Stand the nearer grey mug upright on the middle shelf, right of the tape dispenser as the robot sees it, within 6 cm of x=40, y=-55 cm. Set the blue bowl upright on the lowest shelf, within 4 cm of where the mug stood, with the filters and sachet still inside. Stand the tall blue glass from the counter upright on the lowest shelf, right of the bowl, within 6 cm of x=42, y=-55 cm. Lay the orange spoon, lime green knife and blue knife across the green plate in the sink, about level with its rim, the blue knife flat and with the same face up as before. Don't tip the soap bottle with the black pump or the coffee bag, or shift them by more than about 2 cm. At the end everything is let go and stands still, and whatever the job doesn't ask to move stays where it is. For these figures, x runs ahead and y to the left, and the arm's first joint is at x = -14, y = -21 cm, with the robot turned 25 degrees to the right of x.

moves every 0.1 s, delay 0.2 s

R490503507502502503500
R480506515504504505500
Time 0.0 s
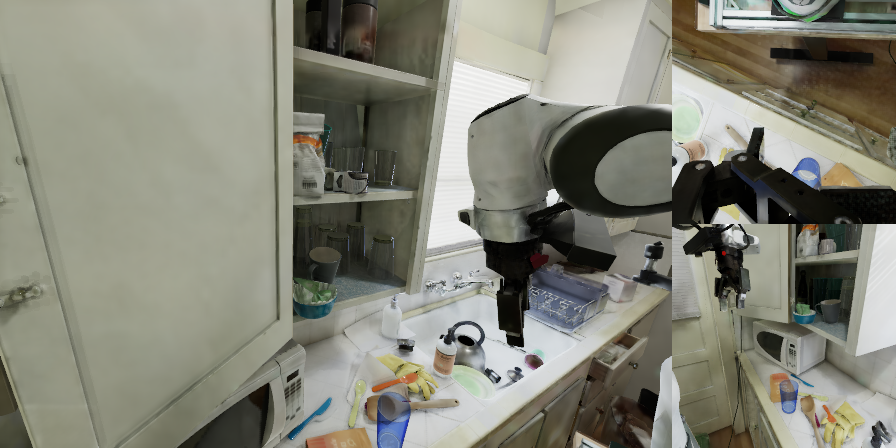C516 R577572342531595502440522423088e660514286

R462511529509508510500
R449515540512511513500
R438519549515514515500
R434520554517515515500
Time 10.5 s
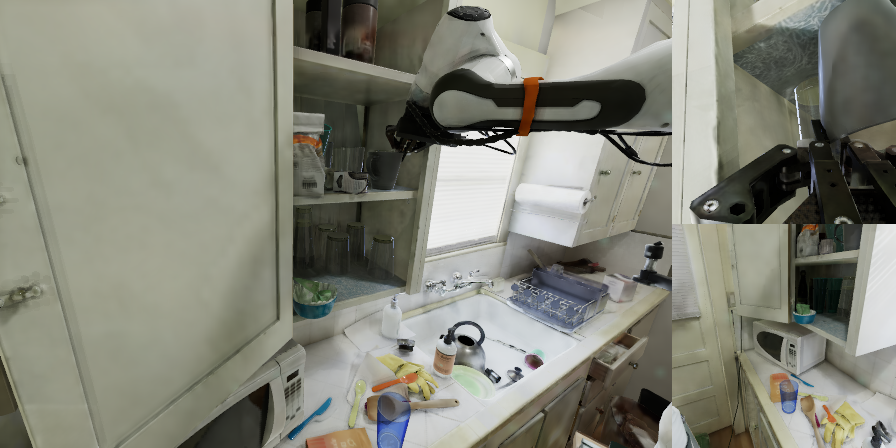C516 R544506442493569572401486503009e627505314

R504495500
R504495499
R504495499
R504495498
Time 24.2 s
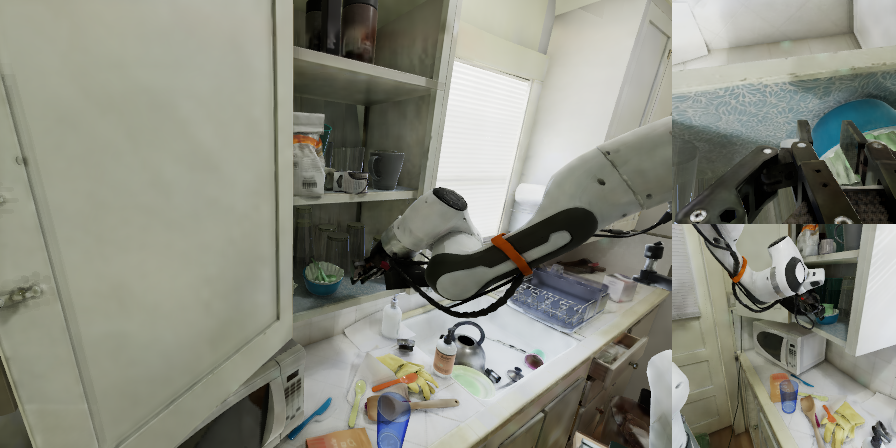C516 R519592415459577549413483454029e631505320

R544549446500520497500
R544551450500523497500
R543553454501525498500
R542554458501527498500
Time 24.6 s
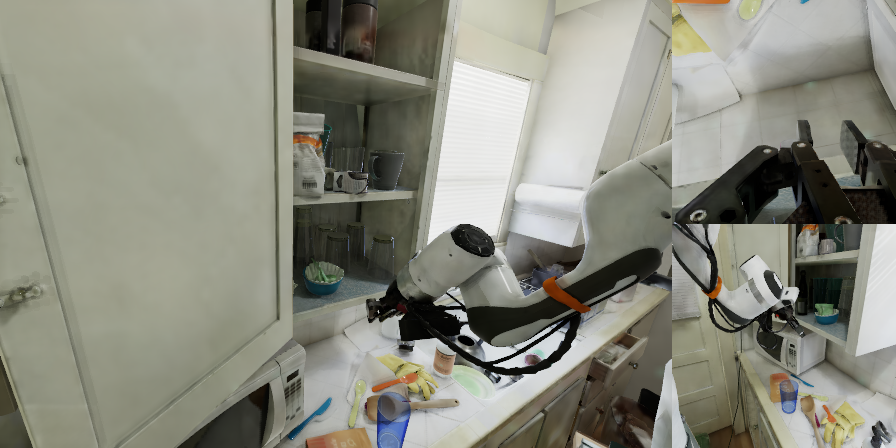C516 R530608395470580552406486467029e635504310

R540556461502529499500
R537559467502529499505
R534562471502529499505
R527566483501525500500
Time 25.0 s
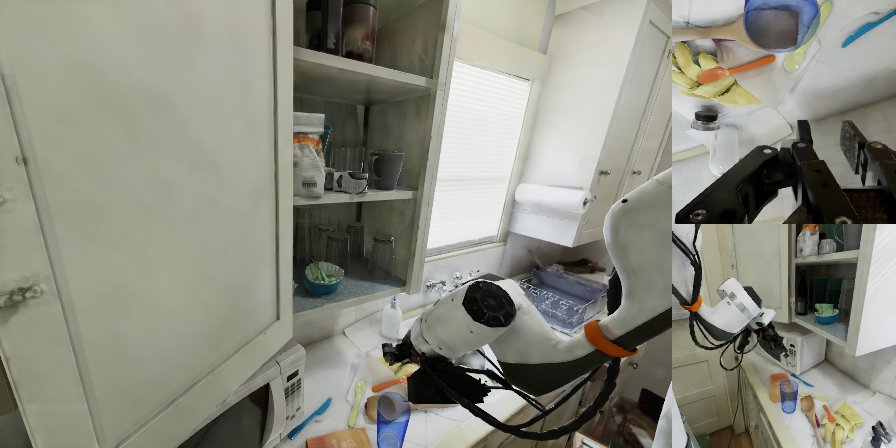C516 R542626380487580558401490491029e633505304

R520570493499521500500
R510562505497515500500
R501555513496511500500
R492537513496507501500
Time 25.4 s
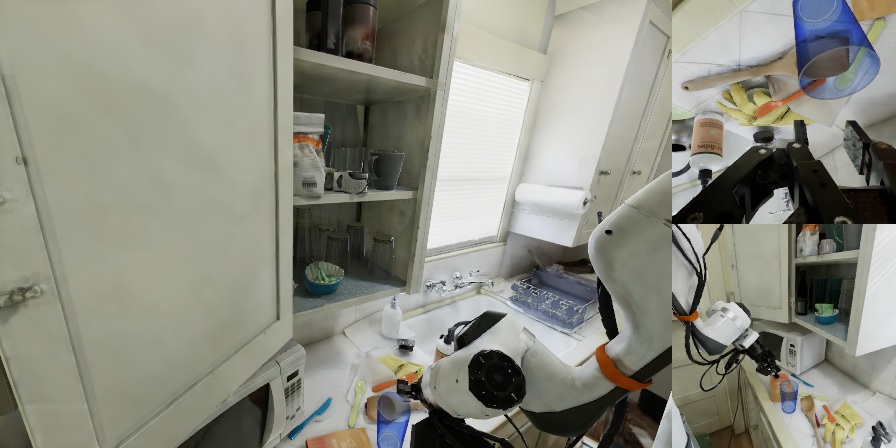C516 R554643374501578563401491513034e625505307

R487523509497505501500
R486513505497503502500
R487507503499503502500
R490504503
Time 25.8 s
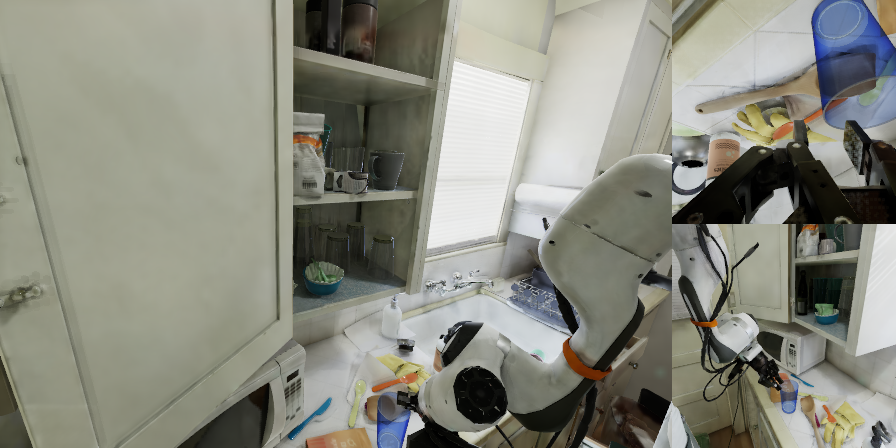C516 R555653376505579561402492519034e617506319

R491504503
R492504502
R495504502
R497503501
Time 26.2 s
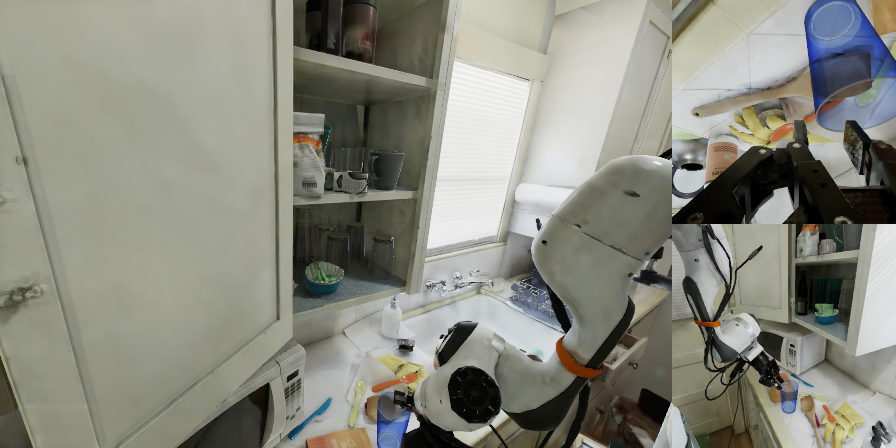C516 R554653377505579561403490520034e615507321

hold
hold
hold
R501498500
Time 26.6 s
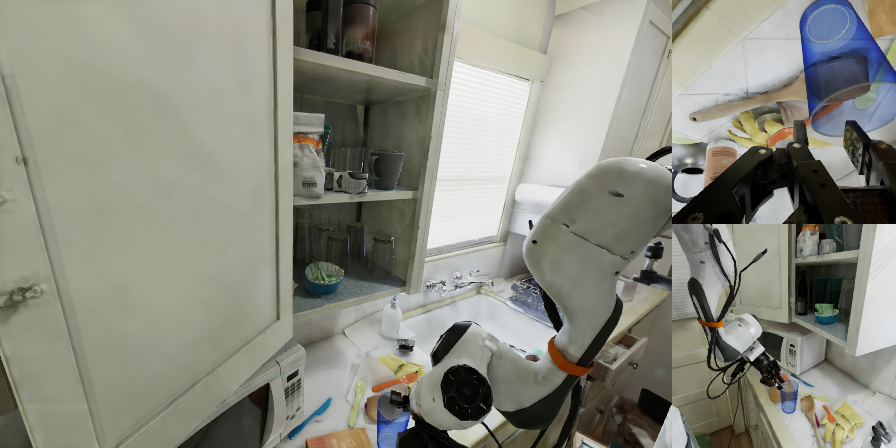C516 R552655377505580560403490521034e614507323

R502498500
R502498500
R502498500
R502498500
R502498500
R502498500
R503506505
R504514509
R505522513
R505531514
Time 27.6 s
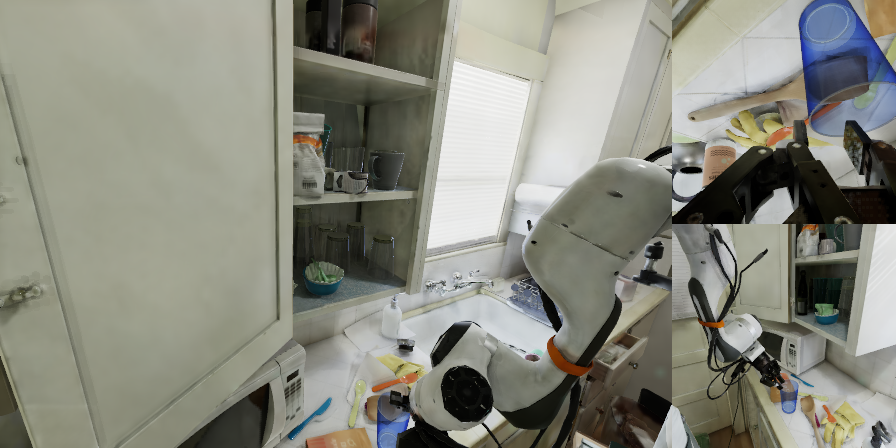C516 R552654378505579561403490521034e614508324

R502532514497501499500
R499530513496501499500
R496523509497501499500
R495517506
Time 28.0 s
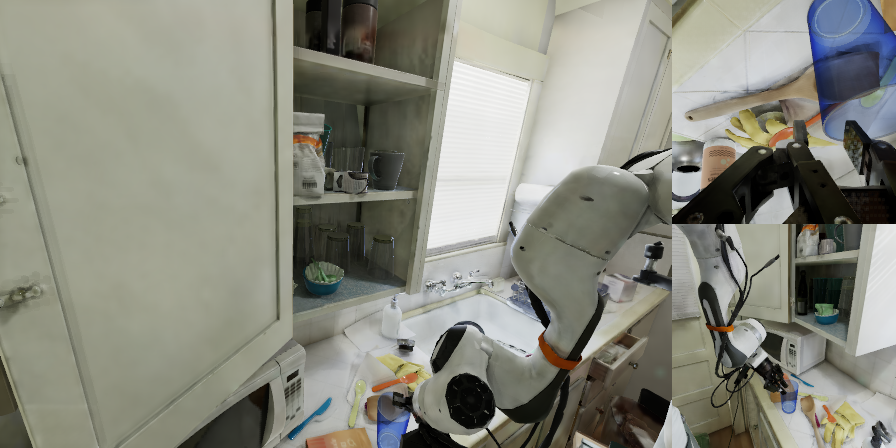C516 R555659382504578562403490520034e611509329

R495512502498501500467
R496509501498500500467
R497507501498500500470
R498506501498500500480
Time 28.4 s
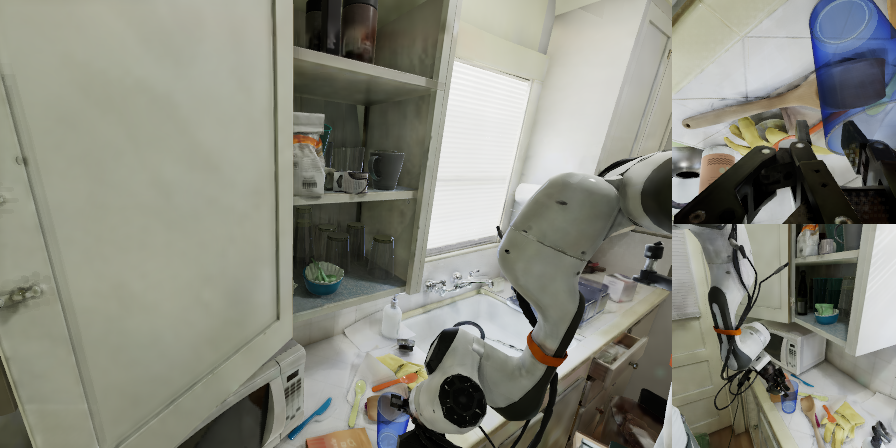C516 R554663383505579561403490520025e609511334

R498506501498501500490
R499506500498500500495
R499506498498500500495
R500506497498500499495
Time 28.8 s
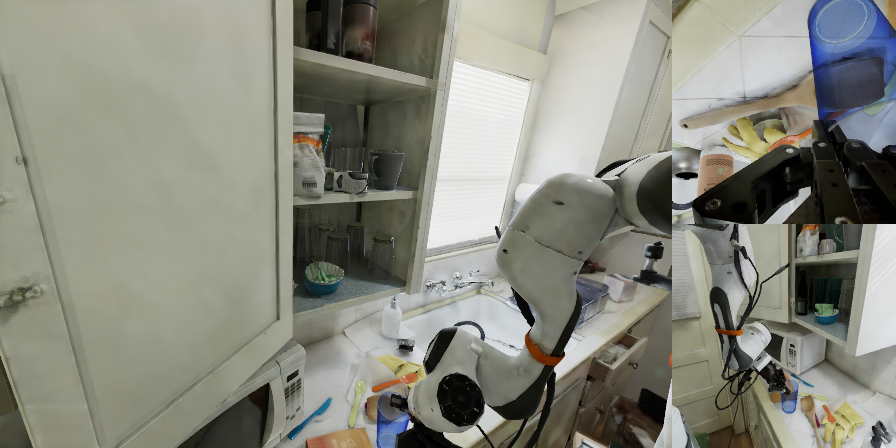C516 R554663384505579561403490521006e609511335

R500506496
R501506496
R501506496
R501506496
R501506496
R501506496
R501506495
R501506495
R501506495
R501506495
R501506495
R501506495
R501506495
R501506495
R501506495
R501506495
R501506495
R501490496
R501474498499500500495
R501448498
R502422500
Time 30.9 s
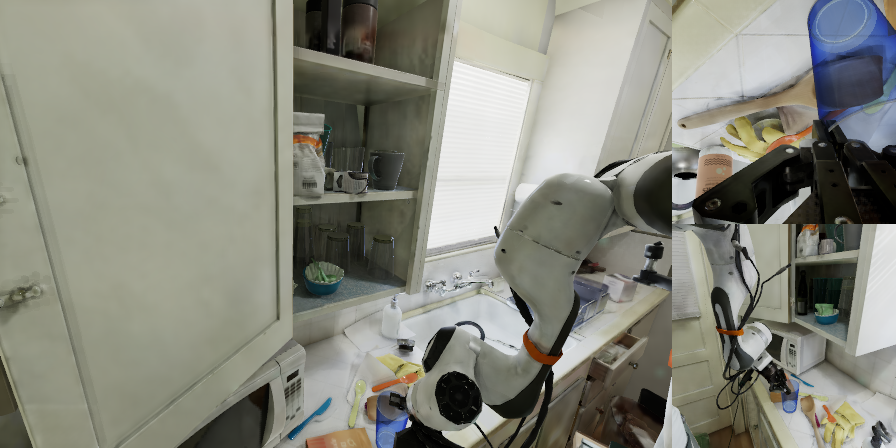C516 R553663384505579561403490521006e609511334

R505399502503498500495
R510386502506497501495
R513382501507496501495
R514383499506496502495
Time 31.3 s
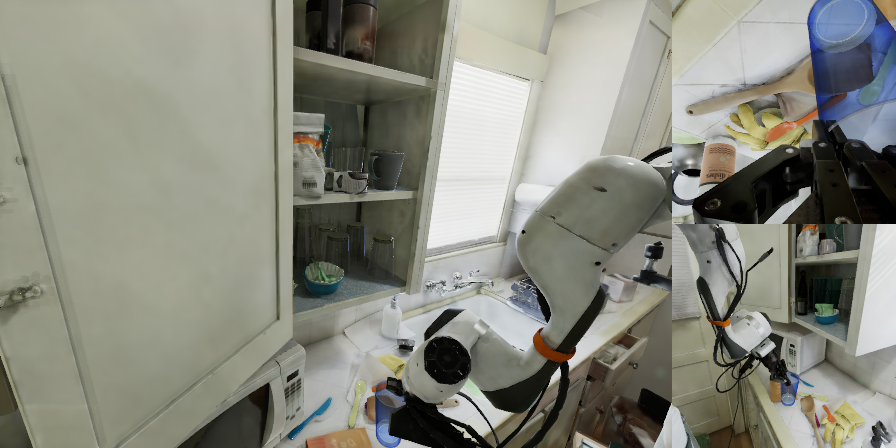C516 R552650385508583556403494523006e616507323

R514387504506495502495
R513392509505495501495
R510398516504494501495
R505402521502494501495
